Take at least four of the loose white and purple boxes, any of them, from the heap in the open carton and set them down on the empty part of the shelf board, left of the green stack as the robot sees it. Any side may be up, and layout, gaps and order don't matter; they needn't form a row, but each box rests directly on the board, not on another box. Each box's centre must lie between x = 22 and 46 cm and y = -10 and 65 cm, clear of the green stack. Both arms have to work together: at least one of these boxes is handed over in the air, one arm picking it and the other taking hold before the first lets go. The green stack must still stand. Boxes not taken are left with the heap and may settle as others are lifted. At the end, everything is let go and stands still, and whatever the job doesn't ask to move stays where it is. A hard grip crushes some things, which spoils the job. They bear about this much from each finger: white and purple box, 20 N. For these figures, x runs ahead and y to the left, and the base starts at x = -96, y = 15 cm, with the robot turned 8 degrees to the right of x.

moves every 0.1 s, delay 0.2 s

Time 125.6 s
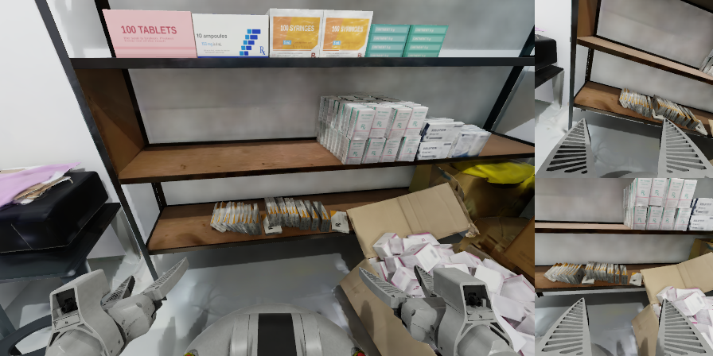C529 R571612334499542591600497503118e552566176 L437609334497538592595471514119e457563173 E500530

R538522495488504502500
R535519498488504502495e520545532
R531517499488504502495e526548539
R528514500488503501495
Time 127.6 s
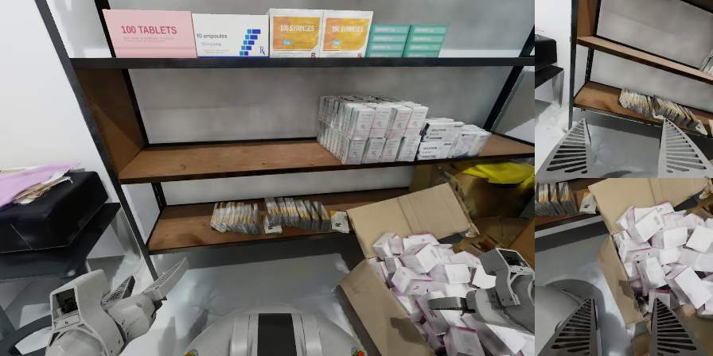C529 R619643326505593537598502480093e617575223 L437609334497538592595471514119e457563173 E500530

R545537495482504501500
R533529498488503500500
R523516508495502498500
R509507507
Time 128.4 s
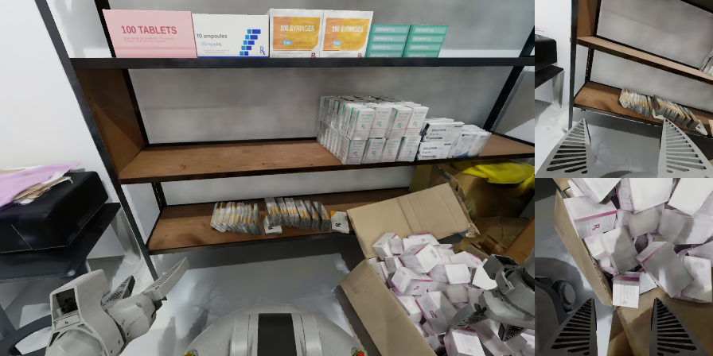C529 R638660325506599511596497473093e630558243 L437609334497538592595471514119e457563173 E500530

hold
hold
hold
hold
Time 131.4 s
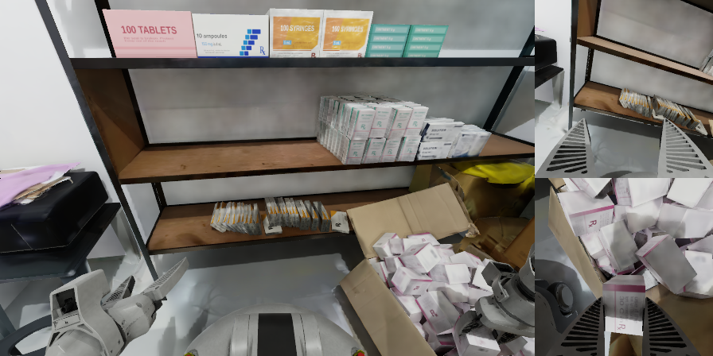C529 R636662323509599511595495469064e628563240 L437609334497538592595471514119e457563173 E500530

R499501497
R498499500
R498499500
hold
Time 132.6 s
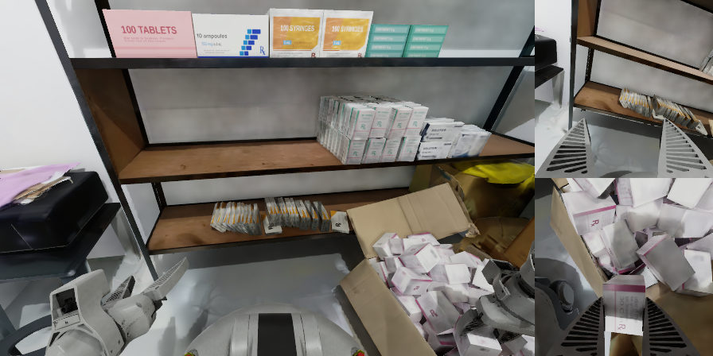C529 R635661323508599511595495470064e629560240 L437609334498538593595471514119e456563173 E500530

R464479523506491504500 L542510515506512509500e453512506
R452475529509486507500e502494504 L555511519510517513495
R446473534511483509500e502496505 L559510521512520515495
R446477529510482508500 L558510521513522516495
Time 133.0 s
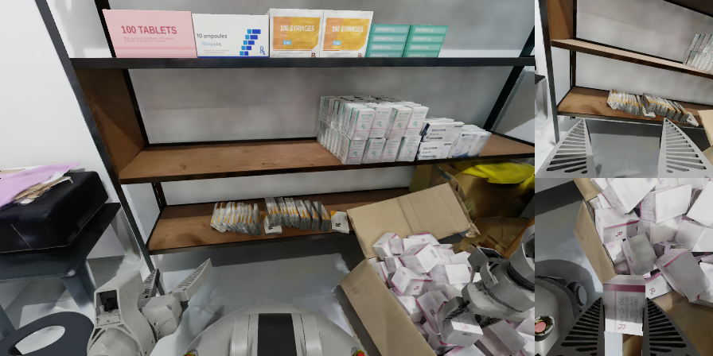C529 R620652333499598522598505482064e629560241 L454613340508530595599484497117e443568176 E500530

R446476532512481509500 L555508521513523516500
R450478531512482509500 L553508520513523516495
R454482527510483509500 L551507520513522516500
R456483526510484508500 L550507520513522516500
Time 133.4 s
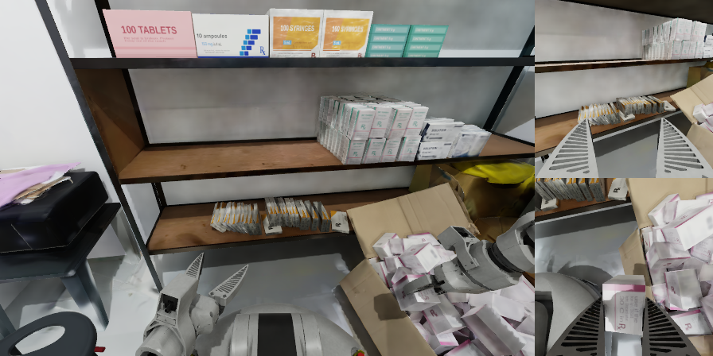C529 R599643345480592534598518510064e629561243 L477618348533518593593509465110e429580188 E500530

R456481528511484508500 L550506521514522516500
R451481531512483509500 L551506522514522516495
R446480534513482510500 L551507522514522516495
R447478537513483509500 L553507525514522516500
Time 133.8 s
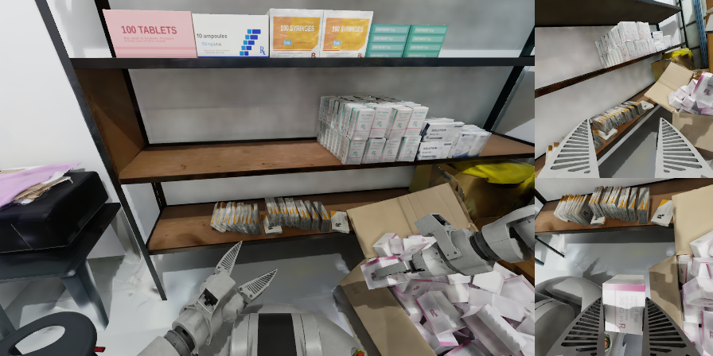C529 R580637355460582540590526536064e629561247 L498622355557513581573537442105e419591209 E500530

R451477538512484507500 L555508528514521516500
R458475539511487505500e492517533 L549506529512517514500
R464467544512490504500e482537533 L544504528510514511500
R463473533508494505500 L532501523507510507500
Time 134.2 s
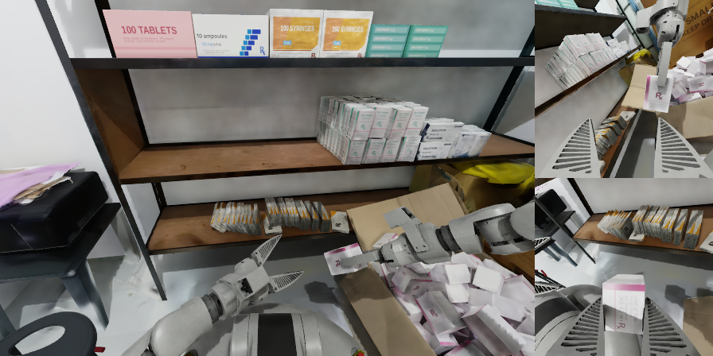C529 R560633366443572539576529558064e629560255 L521628364576516564544560433103e415598234 E500530

R475481523505496503500 L521499519505506504500
R489492511502498501500 L511498510502502502500
R497495505e495506505 L503498504
Re497505502
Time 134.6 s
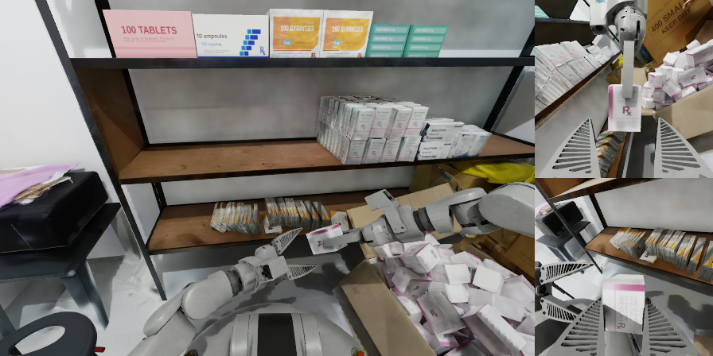C529 R549626375436565540570528565064e624569263 L531628370580517557533567434103e417600249 E500530

hold
R501502499
R501502499
R501502499
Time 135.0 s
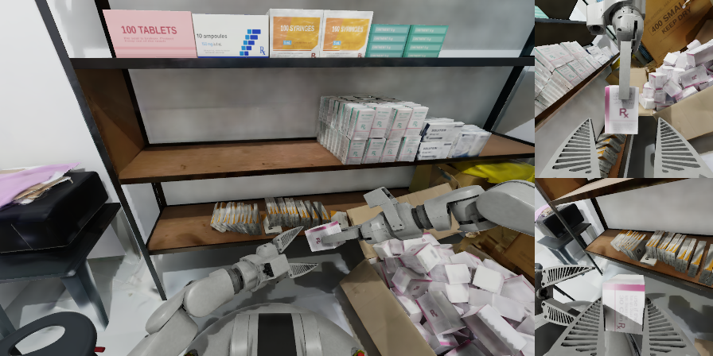C529 R548626376436565540570528565064e623570264 L531628371580517557533567434103e418600249 E500530

hold
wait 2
L505500506500500500495
L510501511500501500495
L515503517500501500495
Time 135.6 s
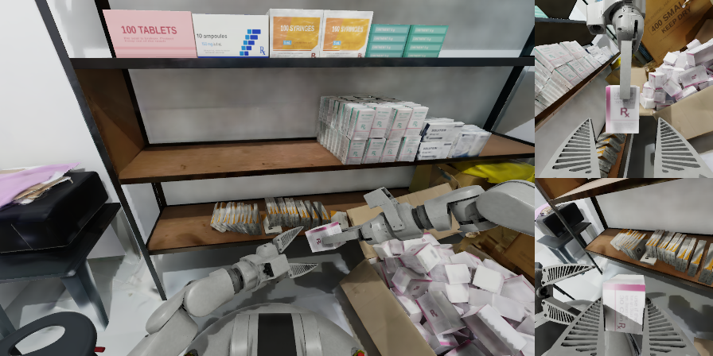C529 R549626375436566540570528565064e623570264 L532628371580517557533567434101e419600251 E500530

L519503520501500500495
L519501518501500500495
L517500516501500500495
L512501513500499500495
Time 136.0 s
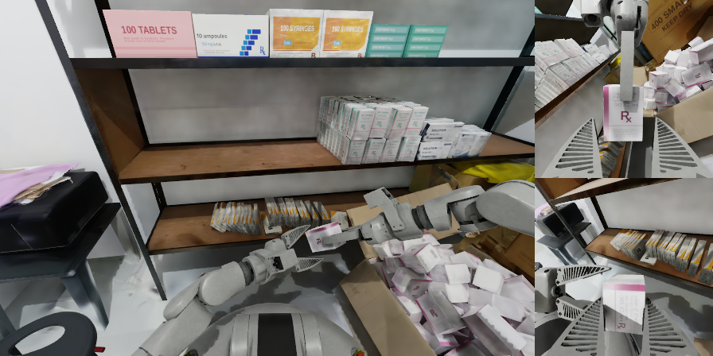C529 R549626375436566540570528565064e623570264 L539630377581518556532567433093e423601258 E500530

L509501511500499499495
L506501507500500499495
L504499504501500500495
L503498502501500500495
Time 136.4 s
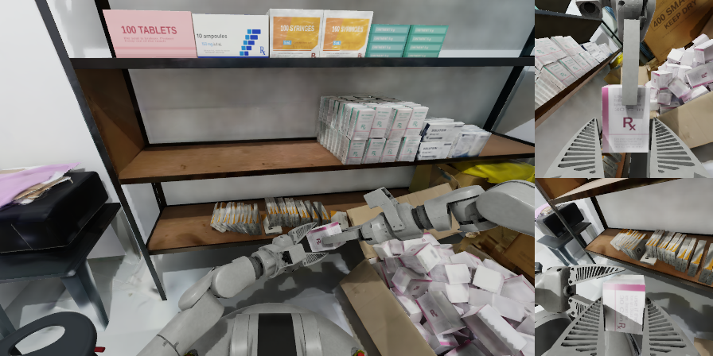C529 R549626375436566540570528565064e623570264 L543631382581518556532567433084e426602263 E500530

L502498503500500499495
L501498503500499499495
L501497502500500499495
L501497501501500499495
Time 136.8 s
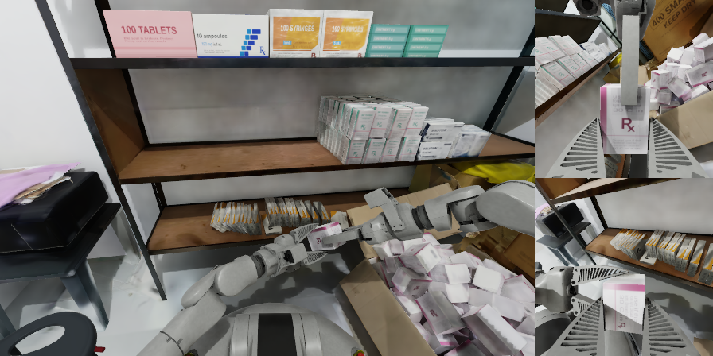C529 R549626376436566540570528565064e623570264 L544632382581518556531568433078e427602264 E500530

L501497501501500499495
L501496500500500499495
L501496500500500499495
L501496500501500499508
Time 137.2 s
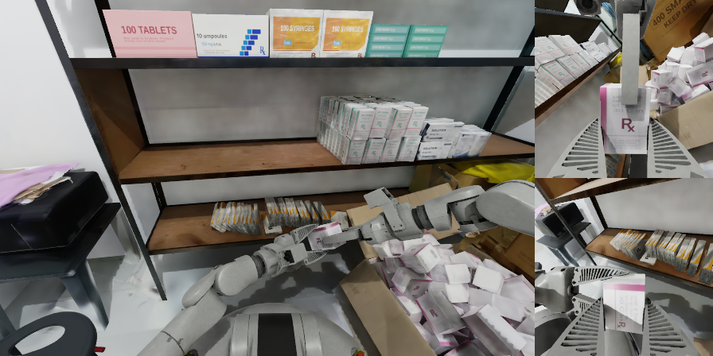C529 R549626376436566540570528565064e623570264 L544632382581518556531568433075e427602264 E500530

L501496500
L501496500
L501496500
L501496500
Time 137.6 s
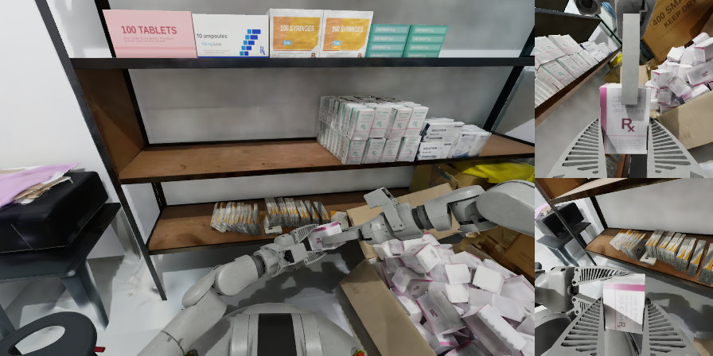C529 R549626376436566540570528565064e623570264 L544632382581518556531568433074e427602264 E500530

L501496500
L501496500
L501496500
L501497500
R500499500500500500526 L501497500
R500499500500500500527 L501497500
R507493496500500500515
R515486491
R530483485499501498500e508489484 L495491503499499499500
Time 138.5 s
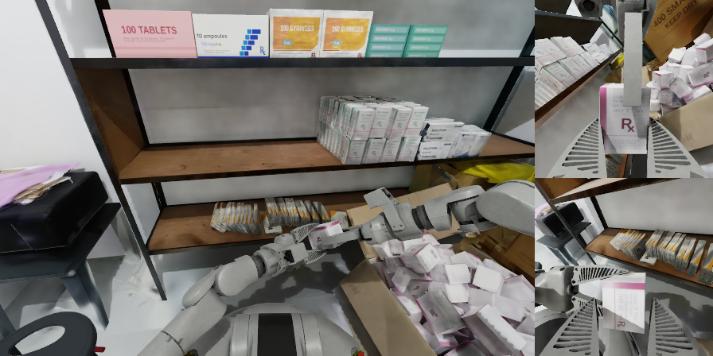C529 R550625375436566540570528565089e624569263 L544631382581517557532568434075e427602264 E500530

R540484480498501496500e507490481 L489482506499498498500
R549498472496502494500 L476471510498495496500
R555506470495503493500 L467464513497493495500
R560519465493503491500 L457461514496490493500
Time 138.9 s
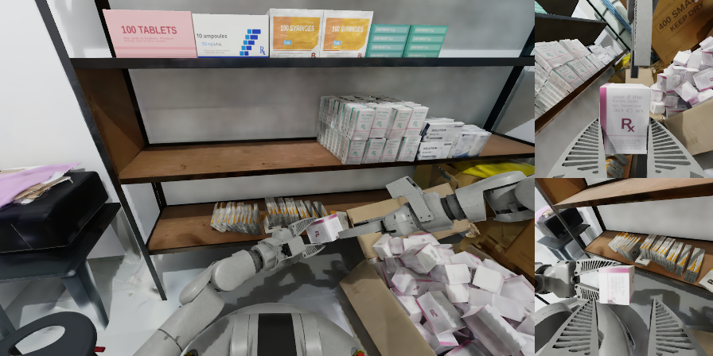C529 R565614370440568542573524564089e627564256 L539622385579514559537566435075e426602261 E500530

R564524464493504489500e500503473 L451461514495489491500
R563526463494505489500e498505472 L447465513494488489500
R560524464495505490500 L445468514495487488500
R561527463494505489500 L443473514494486487500
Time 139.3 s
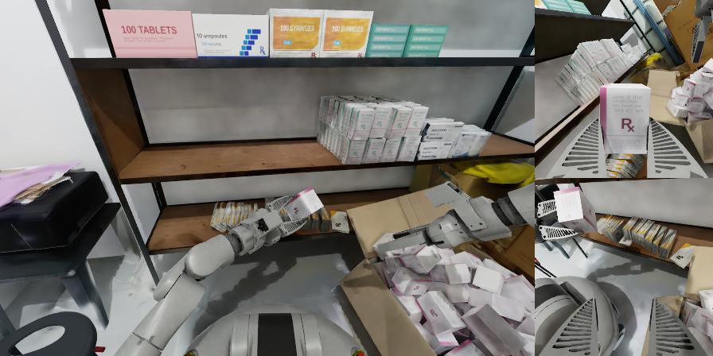C529 R591618359453578541579516559089e629561246 L519603393570507571556557439075e424602253 E500530

R561527464494505488500 L440474515494485487500
R560526465494505488500 L438477515494485487500
R560525466494505488500 L437478516494485486500
R562524467495505488500 L437481517494485486500
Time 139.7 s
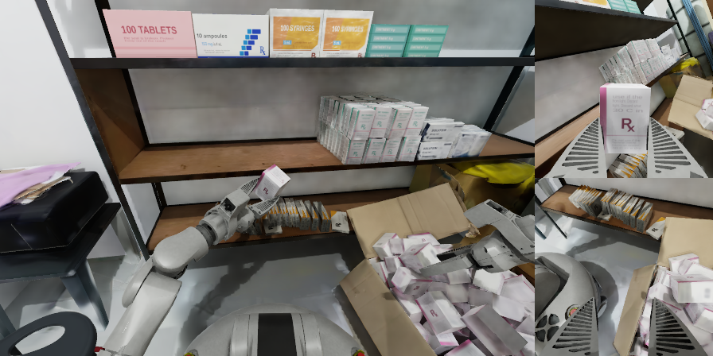C529 R617628346471588538585506552089e629561236 L493590399555500584577540450075e425603245 E500530

R562524467496504489500 L436482517495485486500
R562526468496504490500 L436484519495485487500
R562527469496504490500 L436484521495486487500
R556529476497504492500 L437484525495487488500
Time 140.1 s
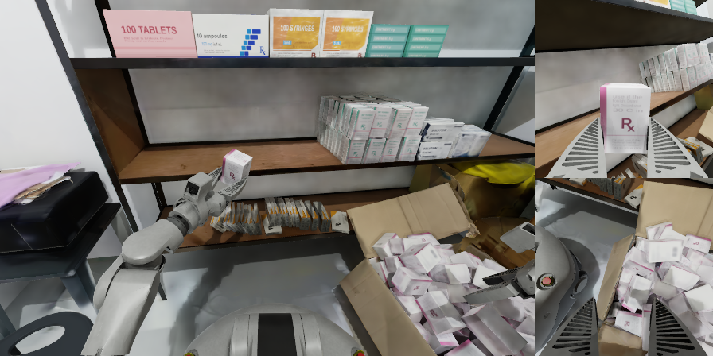C529 R642638333488593534588495547089e628559228 L466582406535497594592520467075e430605244 E500530

R551532481498503493500 L438485529496488489500
R535529491499502495500 L443487538497489490500
R520523500499501496500 L447491545497491491500
R509510506 L465498554498495494500
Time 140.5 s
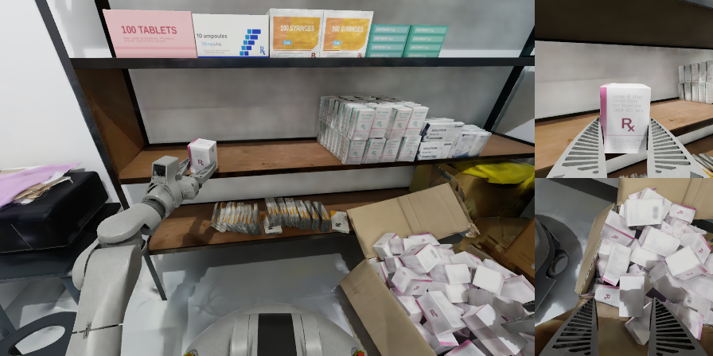C529 R661650325498595530590489543089e627560226 L440577418517498599599503483075e432604254 E500530

R503500506 L481504561499497498500
R501498504 L494509551
R501499503 L499512539
R501499503 L500517525
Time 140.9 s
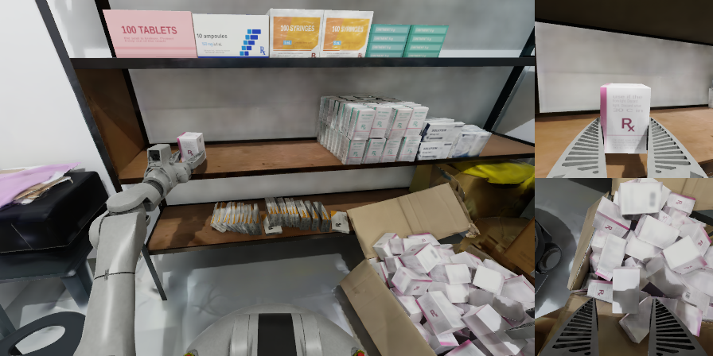C529 R663653325499595530590487543089e627560227 L430578437512499599599497488075e431601269 E500530

R501499503 L500517516
R501499502 L499516508
L499515503
L499510501500500500526
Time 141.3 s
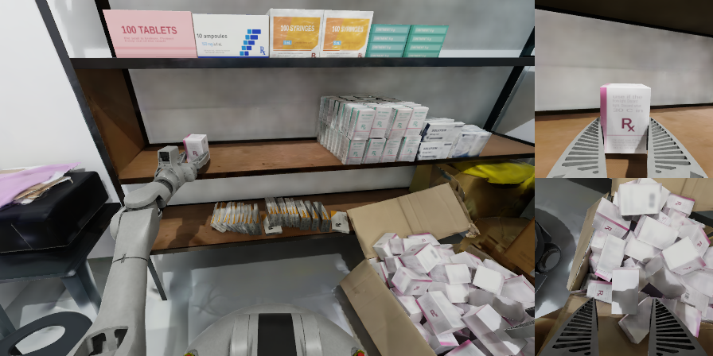C529 R663653326500595530589487543089e627560227 L431585446512499599599498488075e431598277 E500530

L499506500499500500526
L499504499499500500514
L499504499
L499504499
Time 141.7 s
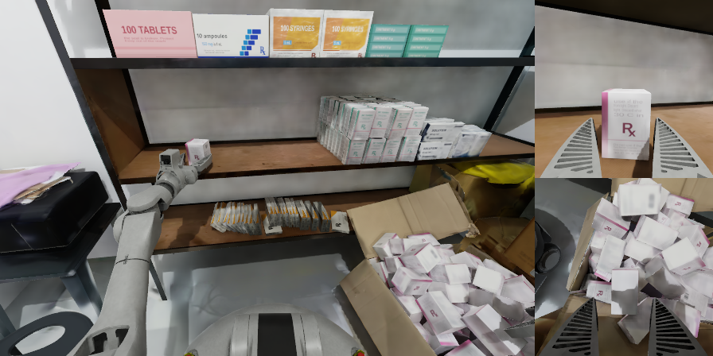C529 R664653326500595530589487543089e627560227 L431586447512498599599498488099e431598277 E500530

L499504499
L499503500
L500502500
hold
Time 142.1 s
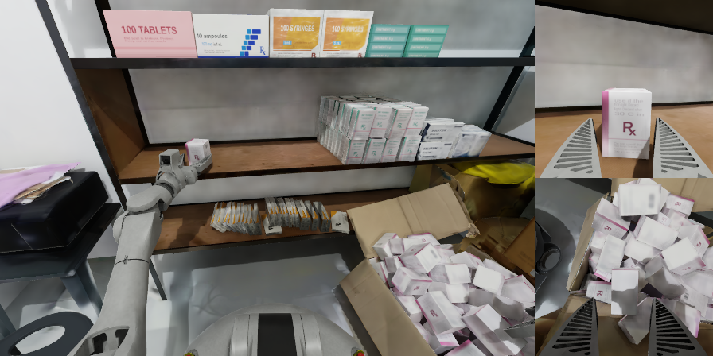C529 R664653326500595530589487543089e627560227 L431587447511499599599498489099e431598277 E500530

hold
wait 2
R500507502 L499501492
R501514504 L497500483
R502520508501501500496 L496500468
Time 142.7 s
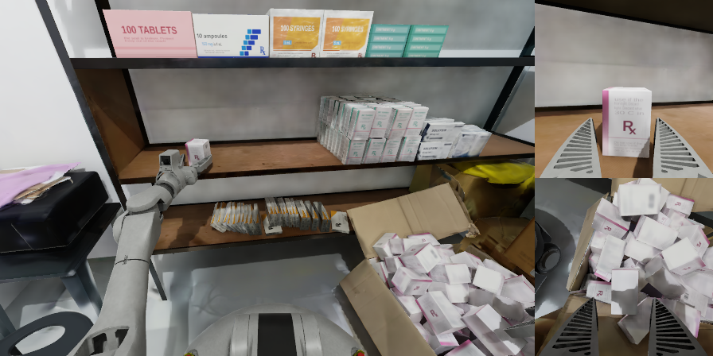C529 R663654326500595530589487543089e627561227 L431587446512499599599498488099e431599275 E500530

R502523511 L496499457
R502523512501501500495 L495499447
R503522514 L495497440
R503518513501500499495 L496496444
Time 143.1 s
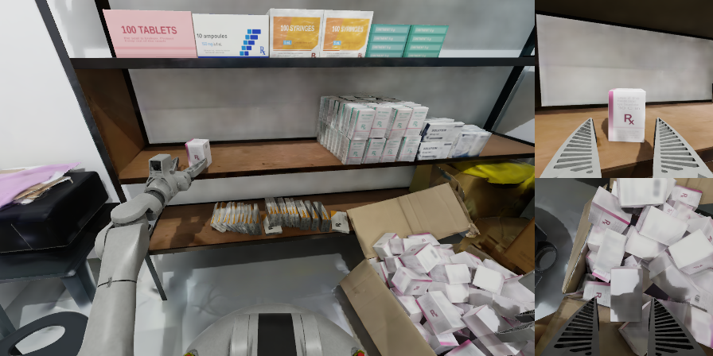C529 R663665328500595530590487542084e627564231 L428585430511499599599498489099e431603262 E500530

R502513513502500499495 L497497450
R501510510501500500495 L498497464
R501508507501500500495 L499498474
R501504506501500500495e496508505 L500499487
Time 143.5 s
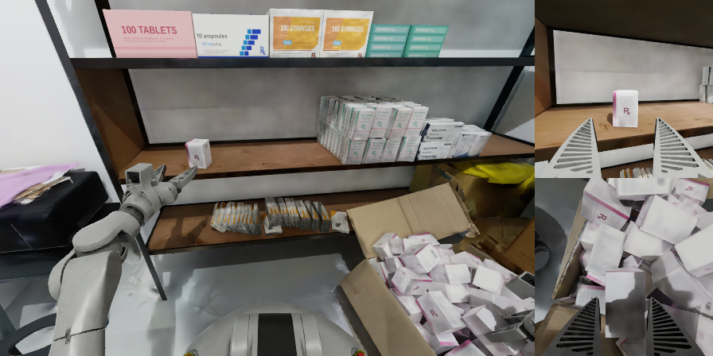C529 R664673331500595530590487542077e626567235 L426582410511499599599498489099e432605246 E500530

R500505503500500500495e496508504 L501500496
R499504501500501501495
R500502500500501500495
R500502499499500500495
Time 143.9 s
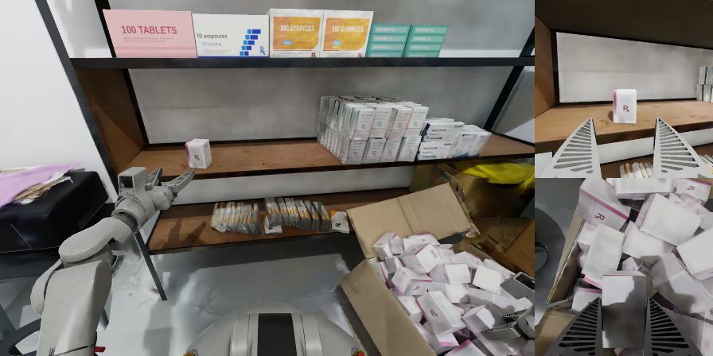C529 R664674333500595532590486541070e625569236 L426582407511499599599498489099e432605241 E500530

R500502499499500500495
R500494499500500500495
R499487498500500500495
R498478495499500500495
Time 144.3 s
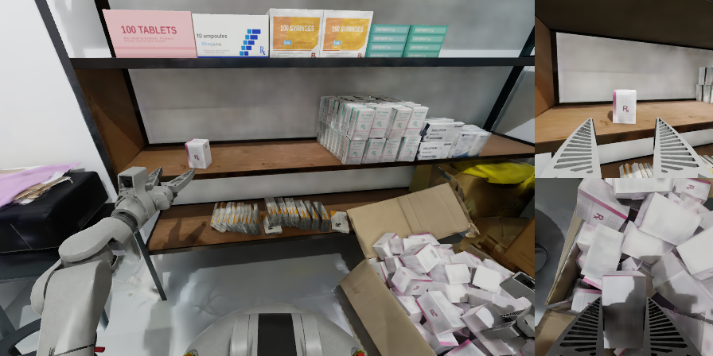C529 R664673334500595532590486541067e625568237 L426582407512499599599498488099e432605241 E500530

R496473493498500500508
R494468494
R492465495
R493473496
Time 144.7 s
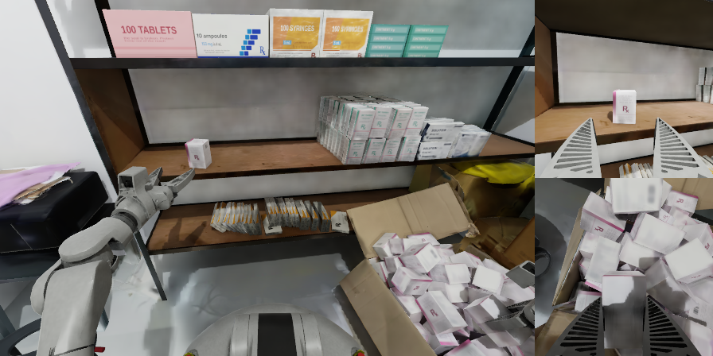C529 R663661335500595532590486541066e627565235 L426582407512499599599498488099e432605241 E500530

R494483497
R497492497e499502499
R500497497e498504499
hold
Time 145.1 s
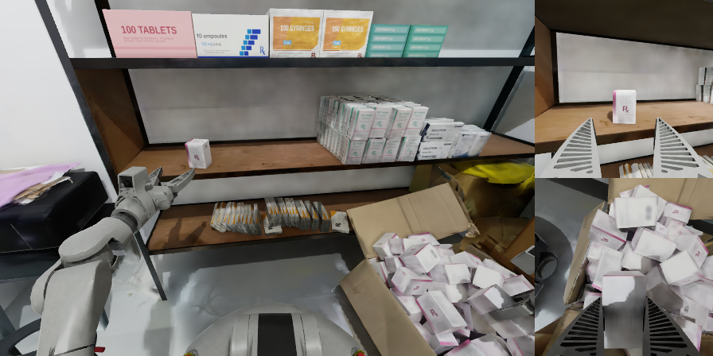C529 R661652335501595531590486542066e628562234 L426582407512499599599498488099e432605241 E500530

hold
R500501498
R500501498
hold
hold
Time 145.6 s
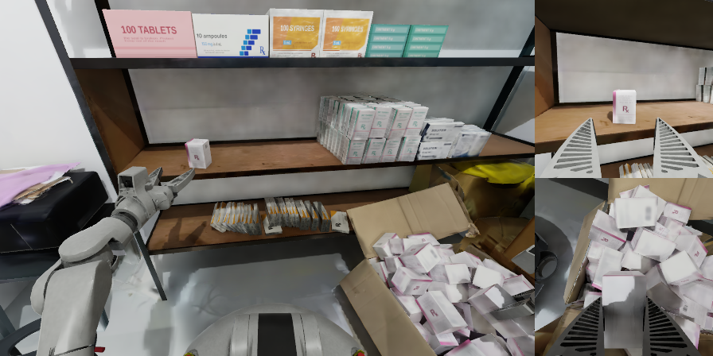C529 R661652335500595531590486541066e627563234 L426582407512499599599498488099e432605241 E500530

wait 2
R490496506501500501500
R481492512502500501500
R466484522505499502500
R455479528506499503500
R448472533508500505500
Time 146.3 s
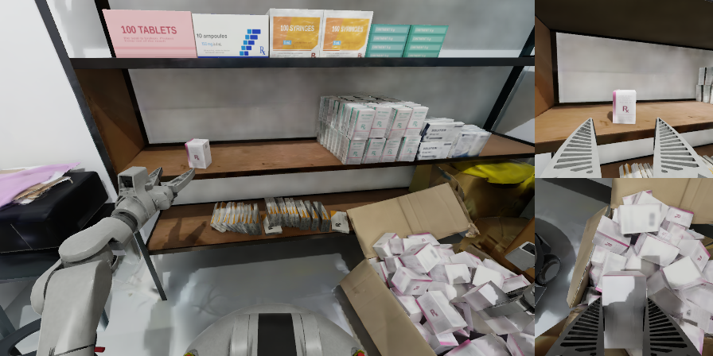C529 R655650337499595532590487542066e627564234 L426582407512499599599498488099e432605241 E500530

R445469534510500505500
R443468533511499505500
R442467531511499506500
R442466531511499507500
